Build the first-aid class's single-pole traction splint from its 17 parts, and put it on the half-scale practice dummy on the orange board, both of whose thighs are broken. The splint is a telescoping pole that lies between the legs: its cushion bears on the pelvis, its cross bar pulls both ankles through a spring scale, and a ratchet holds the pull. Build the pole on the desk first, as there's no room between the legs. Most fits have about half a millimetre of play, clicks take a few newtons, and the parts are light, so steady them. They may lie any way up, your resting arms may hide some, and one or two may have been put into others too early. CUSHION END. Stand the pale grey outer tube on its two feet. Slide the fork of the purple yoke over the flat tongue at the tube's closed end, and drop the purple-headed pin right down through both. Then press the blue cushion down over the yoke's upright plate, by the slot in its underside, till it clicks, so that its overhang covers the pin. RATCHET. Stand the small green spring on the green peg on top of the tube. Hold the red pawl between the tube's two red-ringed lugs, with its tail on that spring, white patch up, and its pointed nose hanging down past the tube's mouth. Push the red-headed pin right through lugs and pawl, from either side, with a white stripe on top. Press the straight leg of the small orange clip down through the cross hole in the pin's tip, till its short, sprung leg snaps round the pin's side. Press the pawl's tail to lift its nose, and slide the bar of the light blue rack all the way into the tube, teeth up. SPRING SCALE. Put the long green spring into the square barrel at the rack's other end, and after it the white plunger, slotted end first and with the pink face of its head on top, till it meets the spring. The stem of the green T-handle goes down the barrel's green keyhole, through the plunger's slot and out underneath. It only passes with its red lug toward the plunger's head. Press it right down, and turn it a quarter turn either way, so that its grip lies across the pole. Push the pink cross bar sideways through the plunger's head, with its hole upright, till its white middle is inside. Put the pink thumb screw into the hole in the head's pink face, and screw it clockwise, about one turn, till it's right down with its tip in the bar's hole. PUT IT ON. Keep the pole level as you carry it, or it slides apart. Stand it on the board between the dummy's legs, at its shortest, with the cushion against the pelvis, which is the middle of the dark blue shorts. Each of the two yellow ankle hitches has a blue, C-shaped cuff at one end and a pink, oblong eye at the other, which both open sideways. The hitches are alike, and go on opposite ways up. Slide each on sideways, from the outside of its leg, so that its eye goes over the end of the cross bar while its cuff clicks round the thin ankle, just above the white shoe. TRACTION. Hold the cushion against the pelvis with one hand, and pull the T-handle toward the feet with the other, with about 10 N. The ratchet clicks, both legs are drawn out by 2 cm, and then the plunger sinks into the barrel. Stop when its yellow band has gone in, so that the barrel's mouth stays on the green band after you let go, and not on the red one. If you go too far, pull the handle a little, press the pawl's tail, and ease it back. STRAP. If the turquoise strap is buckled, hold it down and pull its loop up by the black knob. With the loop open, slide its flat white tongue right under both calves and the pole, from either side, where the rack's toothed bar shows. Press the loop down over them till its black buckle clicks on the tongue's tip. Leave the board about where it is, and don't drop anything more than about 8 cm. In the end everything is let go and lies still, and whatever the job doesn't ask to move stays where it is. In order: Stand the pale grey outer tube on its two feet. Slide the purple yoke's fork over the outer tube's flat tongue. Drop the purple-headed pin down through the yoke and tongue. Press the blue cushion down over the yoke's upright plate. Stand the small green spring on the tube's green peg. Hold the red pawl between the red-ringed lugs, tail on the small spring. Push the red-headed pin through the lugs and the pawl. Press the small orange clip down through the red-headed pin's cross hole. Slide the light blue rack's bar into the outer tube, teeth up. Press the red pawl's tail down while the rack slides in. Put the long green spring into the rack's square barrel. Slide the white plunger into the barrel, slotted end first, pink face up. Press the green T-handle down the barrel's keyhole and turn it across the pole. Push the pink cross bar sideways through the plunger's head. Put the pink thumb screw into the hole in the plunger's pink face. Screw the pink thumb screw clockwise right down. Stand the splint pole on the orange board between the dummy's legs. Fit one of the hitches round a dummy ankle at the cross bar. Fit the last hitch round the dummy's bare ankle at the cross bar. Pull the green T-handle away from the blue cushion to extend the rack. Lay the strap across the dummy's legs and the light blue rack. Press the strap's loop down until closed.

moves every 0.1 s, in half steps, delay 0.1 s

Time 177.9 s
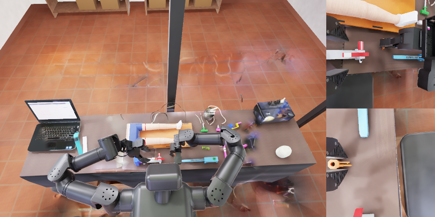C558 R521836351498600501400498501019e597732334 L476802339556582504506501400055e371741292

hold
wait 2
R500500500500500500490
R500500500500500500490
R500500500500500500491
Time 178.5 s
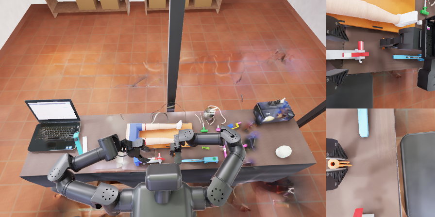C558 R521837351498600501400498501018e597732334 L476802339556582504506501400055e371741292

R500500500500500500491
R500500500500500500491
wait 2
R500496500
R500490500
R500476500
R500464500
R498472504
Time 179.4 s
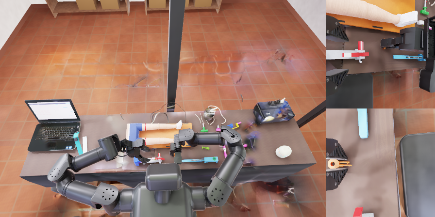C558 R521833351499600501400499501018e597731334 L476802339556582504506501400055e371741292

R498486504
R500496500
R500496500
R500496500
R500496502
hold
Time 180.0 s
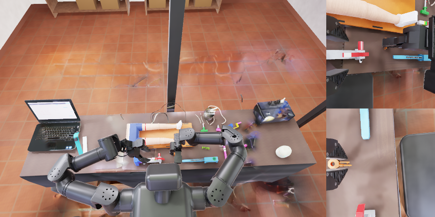C558 R520832351498600501400498501018e598730334 L476802339556582504506501400055e371741292

hold
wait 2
R498496500502496500490e500500500
R494486500508484500490e502498498
R488474499518468501490e506496496
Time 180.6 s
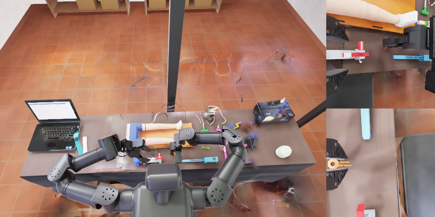C558 R520831351498600504400498496018e598730333 L476802339556582504506501400055e371741292

R484460501528454500490e508492494
R482450505536444500490e510490493
R479440511544438498490e515490491
R481430519550438495490e515490491
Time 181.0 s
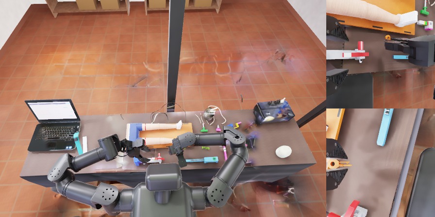C558 R518822354494596528409506459018e600728332 L476802339556582504506501400055e371741292

R479422523552440493490e513490491
R478418529554446493490e515490491
R478418529554452495490e515492489
R481424525546462495490e513492491
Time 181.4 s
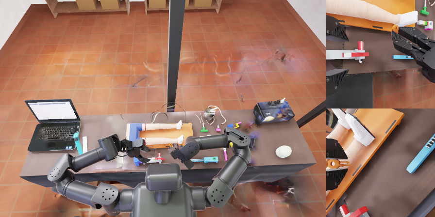C558 R514805361481579558432532434018e603727330 L476802339556582504506501400055e371741292

R485438517536474496490e508494494
R489460511524484499490e504496496
R496486502508492498490e504498498
hold
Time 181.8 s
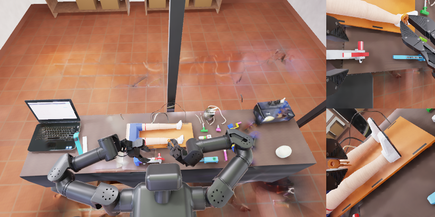C558 R512797363475568569442546433018e604726329 L476802339556582504506501400055e371741292

hold
hold
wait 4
L502500502498500498500e500500500
L506500506492498498500e505502512
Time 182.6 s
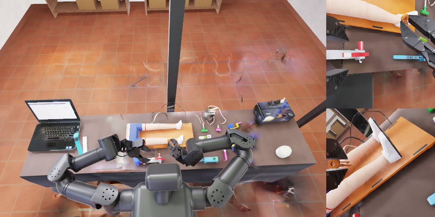C558 R512797363475569568442546433018e604726329 L476802340557582504506501400055e372741293

L513502511482496495500e512502529
L523502521472492492500e522502543
L528500530466490490500e529500556
L532496536462490490500e537496562
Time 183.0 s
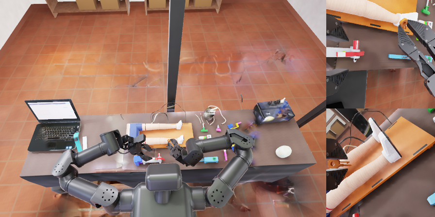C558 R512797363475569568442546433018e604726329 L481802342561579492510482402055e376741300

L536492542460488490500e542492566
L539486548460488490500e548486569
L541480554462486492500e554480567
L543474560464484494500e557476565
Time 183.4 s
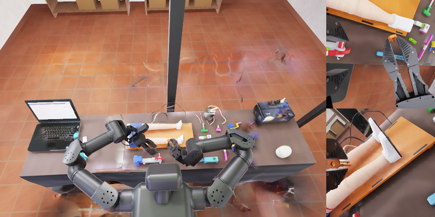C558 R512797363475569568442546433018e604726329 L490798350569568475514454412055e385739314

L539470564468484494500e559472557
L534468566474484495500e555470549
L531468564480484495500e550472541
L527472556484488495500e544476532
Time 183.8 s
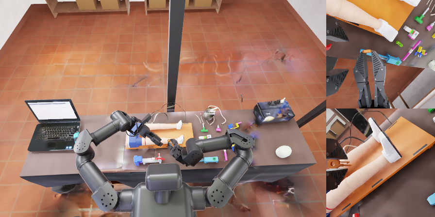C558 R512797363475569568442546433018e604726329 L499791362575559470520437425055e396734324

L518478543490490497500e535480524
L508488529494494500500e519488513
L501496514e508494504
L500500504
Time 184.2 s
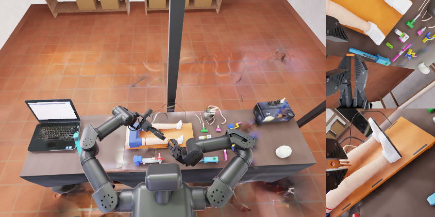C558 R512797363475569568442546433018e604726329 L502788368577557470522433430055e401731328

hold
hold
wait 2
L500504498502490492464
L502506496507482482464
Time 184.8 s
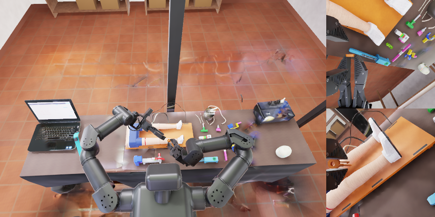C558 R512797363475569568442546433018e604726329 L502787368579555473523433430048e399732326

L501510490507480478472
L505506486507480478489
L505506486507480480500
L505508486507480480500
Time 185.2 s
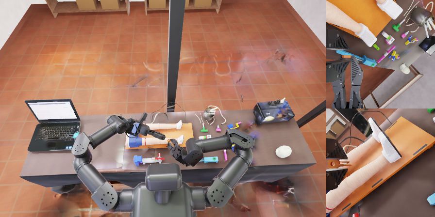C558 R512797363475569568442546433018e604726329 L502789368589544489524434429020e389739317

L505508486507482478500
L503508486505482478500
L509508490503488488500
L512508493
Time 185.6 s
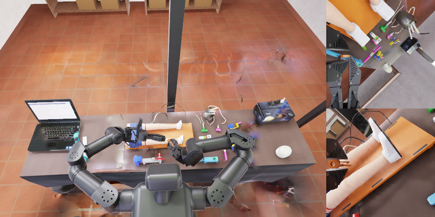C558 R512797363475569568442546433018e604726329 L503790366594533502525433430020e383745310

L514502499
L512502499
L510502501
L510502501
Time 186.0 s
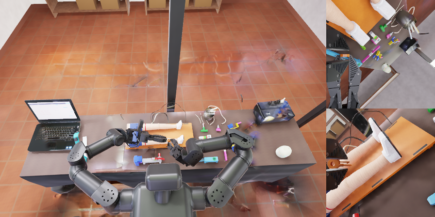C558 R512797363475569568442546433018e604726329 L505791366594533502524434429020e383747310

L510502501
L508502502
L506502502
L506502502
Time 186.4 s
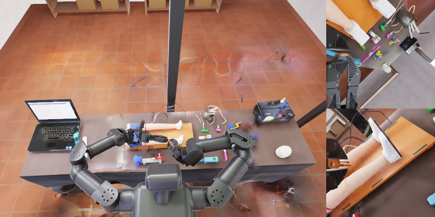C558 R512797363475569568442546433018e604726329 L507791366595533502524434429020e384747311

L506502502
L506502502
L504502502
L504504502
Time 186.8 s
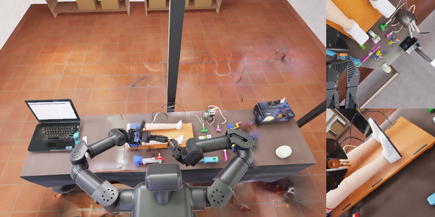C558 R512797363475569568442546433018e604726329 L508791366595533502524434429020e385747311

L504502502
L504502502
L504502502
L506504502
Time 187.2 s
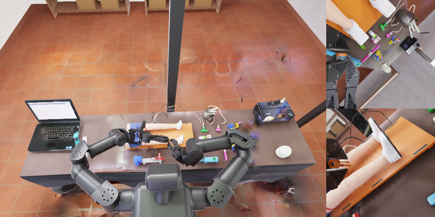C558 R512797363475569568442546433018e604726329 L509792366595533502524434429020e385748312

L506504500
L504504500
L504502500
L504502500500500500487
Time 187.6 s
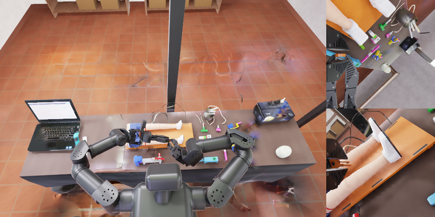C558 R512797363475569568442546433018e604726329 L510792366595533502524434429020e386748312

L502502500500500500487
L500502502500500500491
hold
hold
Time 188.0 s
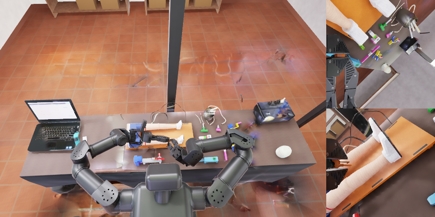C558 R512797363475569568442546433018e604726329 L510792366595533502524434429006e386748313

hold
hold
L500500500500500500494
L500500500500500500494
L500500500500500500495
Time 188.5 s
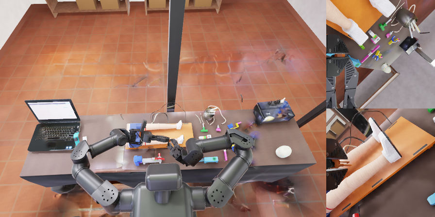C558 R512797363475569568442546433018e604726329 L510792366595533502524434429006e386748313

hold
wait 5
R500500500500500500514
R500500500500500500514
R500500500500500500512
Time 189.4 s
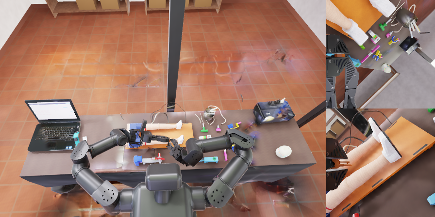C558 R512797363475569568442546433026e604726329 L510792366595533502524434429006e386748313

R500500500500500500505
hold
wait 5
R503486490
R507474478
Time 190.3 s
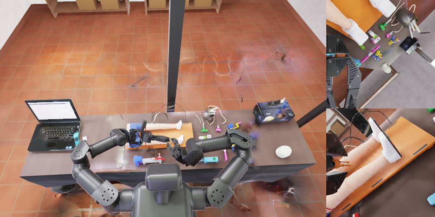C558 R512797362475569568442545432031e605725329 L510792366595533502524434429006e386748313

R512454469
R514442459
R512424465504500502524
R510414472504500502524
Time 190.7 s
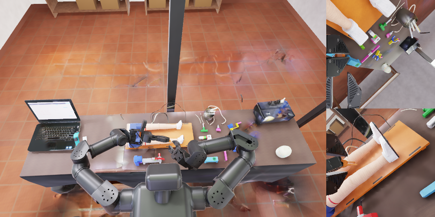C558 R515787354475570567442545432035e607720327 L510792366595533502524434429006e386748313

R505442490504500502519
R500474504504500500508
hold
hold
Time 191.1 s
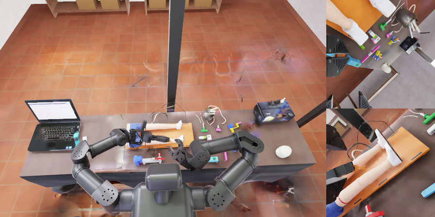C558 R516779353475569568442545433054e608716325 L510792366595533502524434429006e386748313

hold
hold
R508504502496506502500e506502494
R528518506484520505500e519508483
R557538511469542512500e538516466
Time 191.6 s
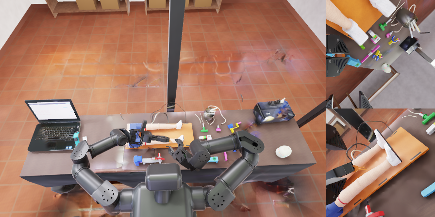C558 R518781353478571566437541434055e610716322 L510792366595533502524434429006e386748313

R581556512455562520500e553524447
R602566508443580525500e562530429
R612570504436596533500e567536414
R618572500434608538500e566542397
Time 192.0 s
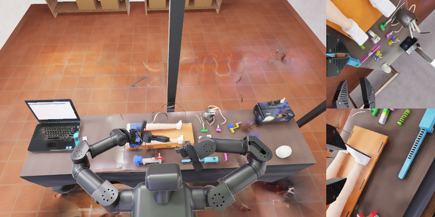C558 R535793353492591542405507468055e620722310 L510792366595533502524434429006e386748313

R624574497436616543500e560544385
R627576491437622545500e551546377
R629578483439624545500e539546372
R628580475444620543500e525542375
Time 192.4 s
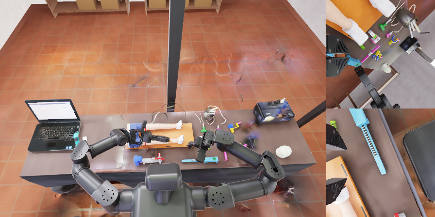C558 R558806352480598507418480554055e630730288 L510792366595533502524434429006e386748313

R622578467450612537500e513542381
R604570462458600534500e504540394
R586562459464584528500e497530412
R566552462473562521500e494522436
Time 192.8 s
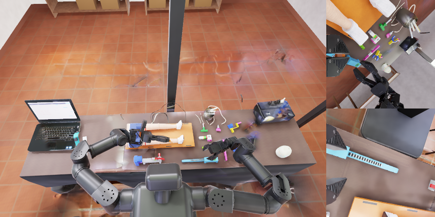C558 R579820345458591499479492597055e633737268 L510792366595533502524434429006e386748313

R540534472483536511500e496512462
R517516487492514504500e497506484
R504506496
hold
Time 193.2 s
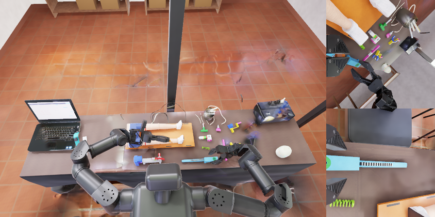C558 R584824342453588499495499600055e632739261 L510792366595533502524434429006e386748313

hold
hold
L509502486502504504495e502494504
L527508453505516518495e511482517
L543518408512532535495e522464533
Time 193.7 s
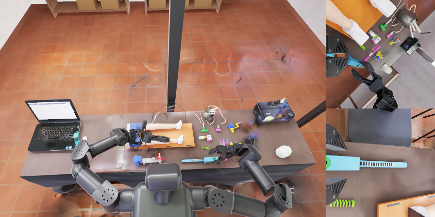C558 R584824342453588499495499600055e632739261 L511794363592538499525436428006e387745315

L537526380523542549495e532446544
L507544376535548562495e538430546
L470552394544550569495e544420544
L436552428550546569495e544416536
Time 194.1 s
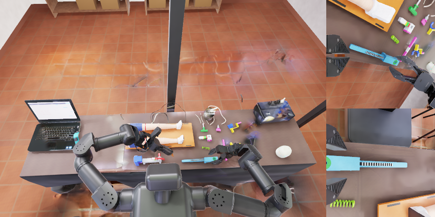C558 R584824342453588499495499600055e632739261 L512803340565575486521465409006e394734322

L416540465553540563495e539422524
L420526492545532549495e531436516
L448510501528520530495e520458507
L478504501511508513495e508482502
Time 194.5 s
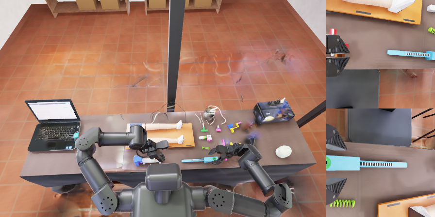C558 R584824342453588499495499600055e632739261 L498810336533594502506500400006e400722326

L496502500
hold
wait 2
L498504498
L498506498
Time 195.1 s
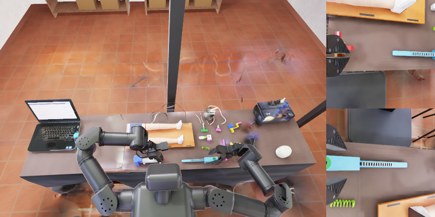C558 R584824342453588499495499600055e632739261 L497810336532595503505501400006e401721326

L498506498
L498506500
L498506500500500502495
L500506500
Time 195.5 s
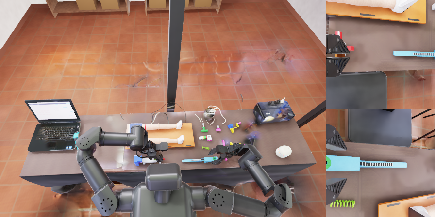C558 R584824342453588499495499600055e632739261 L497811336531595503505501400006e401721327

L500506502
L498504502
hold
hold
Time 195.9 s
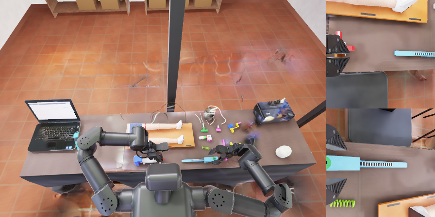C558 R584824342453588499495499600055e632739261 L496812337531595503505502400006e401721327

hold
L500502500
L500504500
L500506500
L500506500
L500506500
L500506500
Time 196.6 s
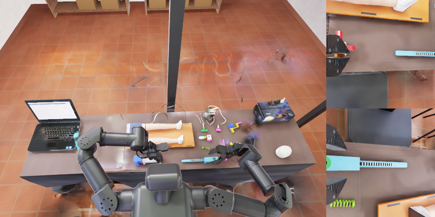C558 R584824342453588499495499600055e632739261 L496813337531595503505501400006e401722327

L500506500
L500504500
L500504500
L500506500
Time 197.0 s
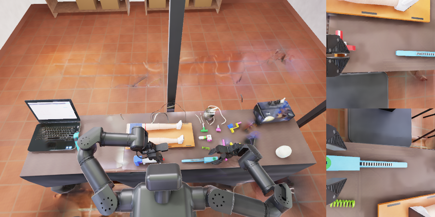C558 R584824342453588499495499600055e632739261 L496814337531595503505501400006e401723327

L500504498
L500504498
L500504500
L500506500
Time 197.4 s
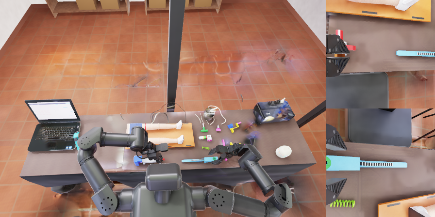C558 R584824342453588499495499600055e632739261 L496815337531595503505501400006e401723327

L500506498
L500508498
L498508498
L498510498
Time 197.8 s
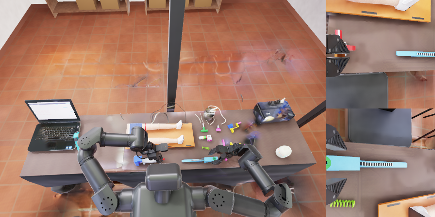C558 R584824342453588499495499600055e632739261 L496815337531595503505501400006e401724327

L498512498
L498510498
L498508498
L498506500
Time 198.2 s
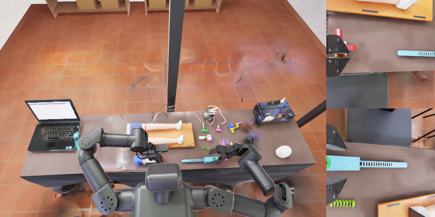C558 R584824342453588499495499600055e632739261 L496816336531595503505501400006e401724327

L498506500
L498506500
L498506500
L500500500
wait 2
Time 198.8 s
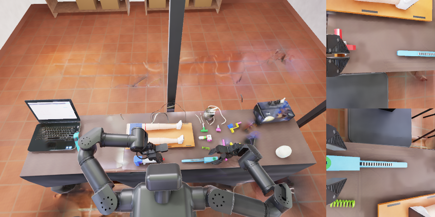C558 R584824342453588499495499600055e632739261 L496816337531595503505501400006e401724327

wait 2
L500500500500500500514
L500500500500500500509
L500500500500500500507
hold
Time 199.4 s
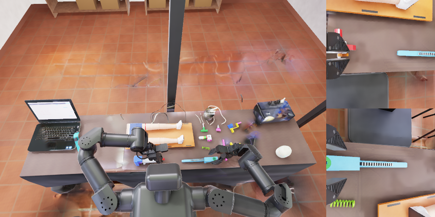C558 R584824342453588499495499600055e632739261 L496817336531595503505501400013e401724327

hold
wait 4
L496488500
L492474500
L480464505
